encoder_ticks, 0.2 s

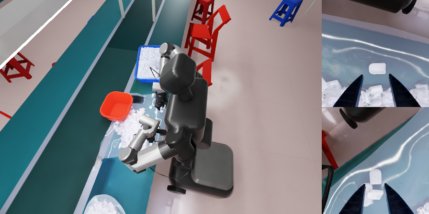R joints -68 -74 100 -140 132 -64 37, 184 -225 38, 0 0 -100, 54 84 0, 32. L joints -63 38 -84 -124 -126 -85 -27, 197 54 27, 0 0 -100, -27 96 0, 44. Camera 31 498 1203, 11 -53 -84, -98 -20 0
1277,1205,3189,453,3555,1320,2466,32,1330,2476,1093,639,612,1084,1741,44

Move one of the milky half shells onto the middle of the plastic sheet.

1282,1209,3190,455,3560,1320,2468,32,1307,2477,1063,643,617,1114,1724,43
